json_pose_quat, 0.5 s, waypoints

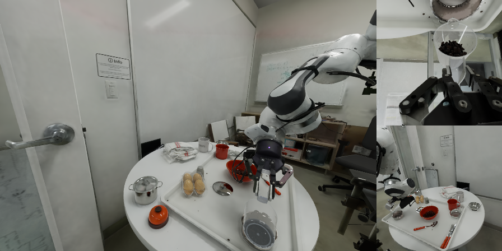R 448 237 172, -13 81 -58, -99 -15 2, 25. Camera 414 609 436, 62 -74 -24, -76 -65 2
{"arm": {"position": [0.448, 0.237, 0.172], "rotation": [0.293, -0.671, 0.582, 0.354], "gripper": 0.025}}

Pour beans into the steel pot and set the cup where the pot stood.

{"arm": {"position": [0.437, 0.283, 0.195], "rotation": [0.086, -0.756, 0.640, 0.107], "gripper": 0.000}}
